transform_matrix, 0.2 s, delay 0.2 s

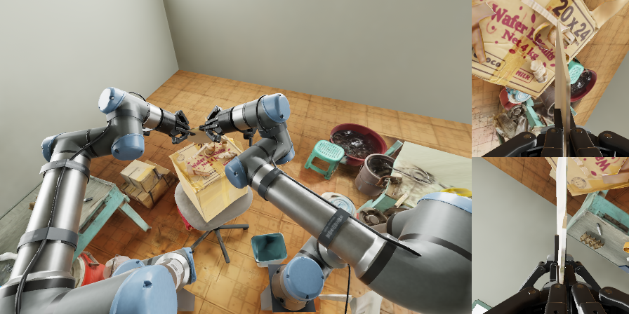R 434 49 581, 36 75 -56, -87 6 -49, 3. L 470 104 525, 39 -52 -76, 87 -6 48, 4. Camera -109 -67 1075, 64 0 -77, -1 -100 -1
right matrix: 0.331 -0.872 0.361 0.434 -0.660 0.060 0.749 0.049 -0.675 -0.486 -0.555 0.581; gripper: 0.003
left matrix: 0.296 0.873 0.387 0.470 0.853 -0.060 -0.518 0.104 -0.429 0.484 -0.763 0.525; gripper: 0.004

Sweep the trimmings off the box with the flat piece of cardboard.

right matrix: 0.329 -0.873 0.360 0.434 -0.659 0.061 0.749 0.049 -0.676 -0.484 -0.556 0.582; gripper: 0.043
left matrix: 0.296 0.873 0.387 0.470 0.853 -0.060 -0.518 0.104 -0.429 0.483 -0.763 0.525; gripper: 0.000
